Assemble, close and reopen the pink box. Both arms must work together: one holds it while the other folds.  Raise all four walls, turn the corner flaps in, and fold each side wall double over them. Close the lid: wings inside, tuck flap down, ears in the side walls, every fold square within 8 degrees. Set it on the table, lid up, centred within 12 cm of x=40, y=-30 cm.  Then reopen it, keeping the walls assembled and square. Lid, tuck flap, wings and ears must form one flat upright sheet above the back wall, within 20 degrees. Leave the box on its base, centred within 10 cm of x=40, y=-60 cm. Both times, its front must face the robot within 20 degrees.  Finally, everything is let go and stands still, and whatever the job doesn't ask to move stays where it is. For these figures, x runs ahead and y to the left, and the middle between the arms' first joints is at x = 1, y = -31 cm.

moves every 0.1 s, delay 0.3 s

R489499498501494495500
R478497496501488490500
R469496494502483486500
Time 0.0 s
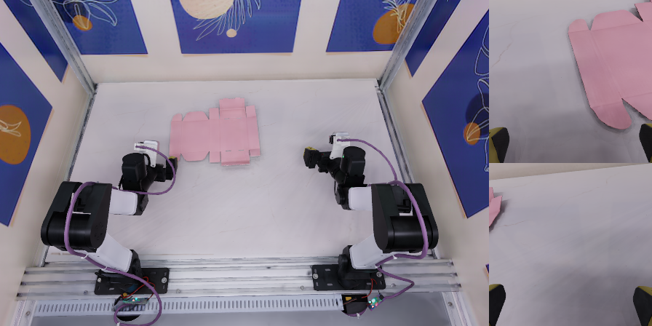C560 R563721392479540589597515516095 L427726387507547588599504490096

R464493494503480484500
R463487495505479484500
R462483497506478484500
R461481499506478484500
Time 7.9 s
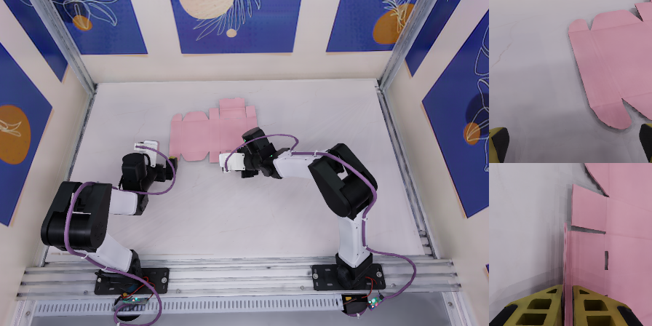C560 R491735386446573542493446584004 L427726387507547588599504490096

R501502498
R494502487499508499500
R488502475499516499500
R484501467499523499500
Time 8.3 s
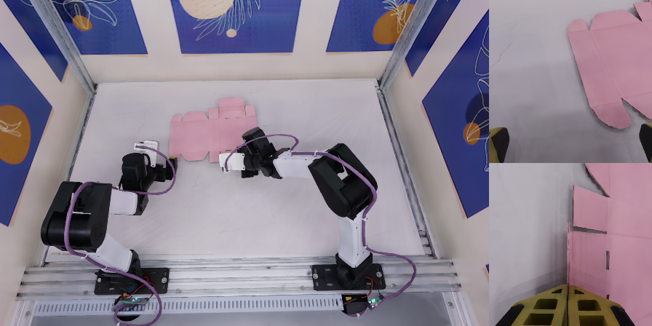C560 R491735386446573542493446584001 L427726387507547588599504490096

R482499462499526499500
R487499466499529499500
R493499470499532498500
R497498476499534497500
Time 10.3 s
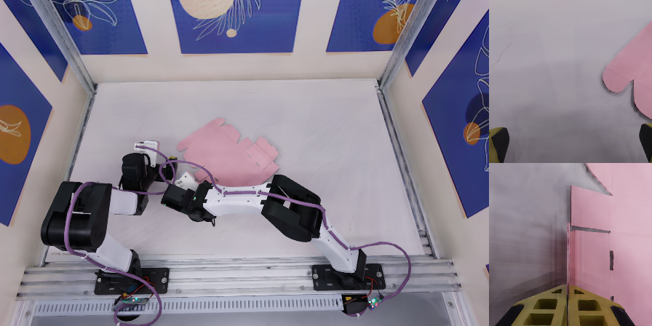C560 R468736358499576565567452557001 L427726387507547588599504490096

R513500498513502480500
R513499498508501485500
R514499499504501490500
R513499499503501490500
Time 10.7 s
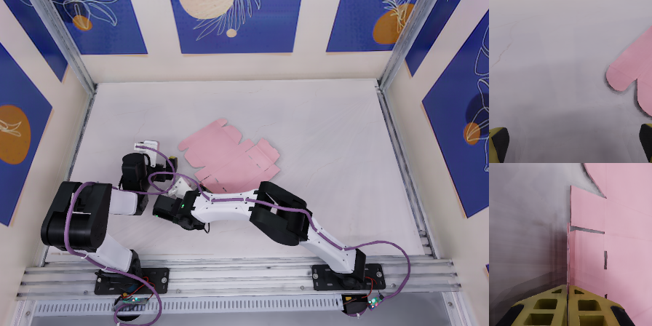C560 R468736357511566574560437548001 L427726387507547588599504490096

R512499499503501491500
R512499499503501491500
R511499499503500492500
R509498500502500493500
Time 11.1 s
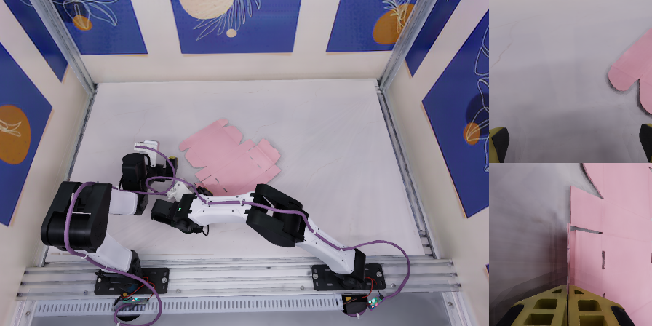C560 R468736357513564576558433546001 L427726387507547588599504490096

R506498500501500495500
R504498500501500497500
hold
hold
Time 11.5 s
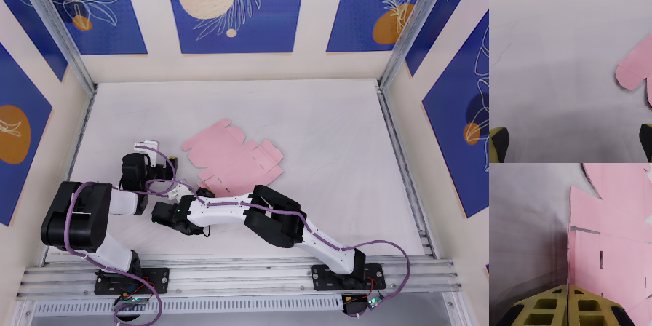C560 R471736357517561577555429544001 L427726387507547588599504490096

R498499500
R498499500
R498499500
R498499500
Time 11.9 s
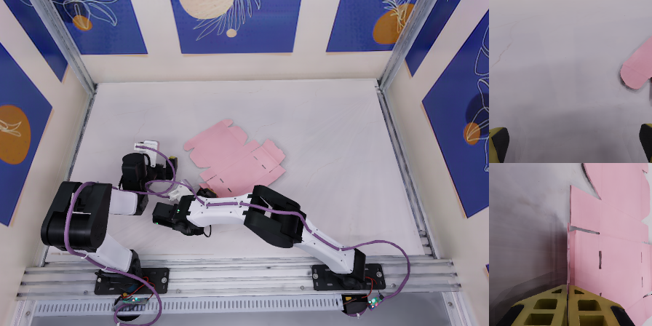C560 R472736357519561577553427544001 L427726387507547588599504490096

R498499500
R498499500
R498499500
R498499500
R498499500500500501514
R498499500500500501514
R498499500500500501509
R498502499
R498502499
R498502499
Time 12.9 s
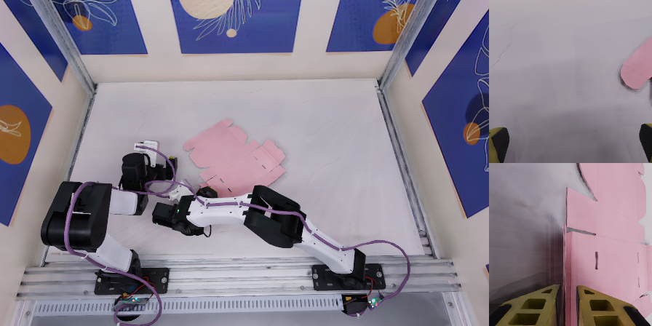C560 R472736357519559578553426543013 L427726387507547588599504490096

R495493488
R493484476
R491475466
R495471462
R504480475499501496500
R512491489499502494500
